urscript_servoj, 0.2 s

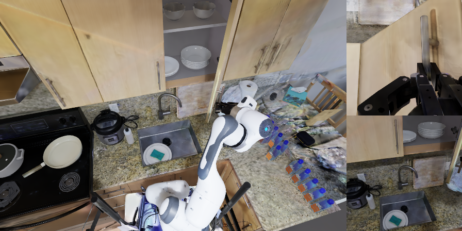R joints -1 -48 -40 -103 14 106 -47, 283 -327 875, 86 13 -50, -14 99 1, 12. Camera -342 21 1596, 63 -10 -77, -16 -99 0
servoj([-0.0090, -0.8441, -0.6966, -1.8024, 0.2504, 1.8469, -0.8184])
rq_move(220)

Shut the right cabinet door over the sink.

servoj([-0.1019, -0.9101, -0.4997, -2.0153, 0.2720, 2.0516, -0.6986])
rq_move(254)
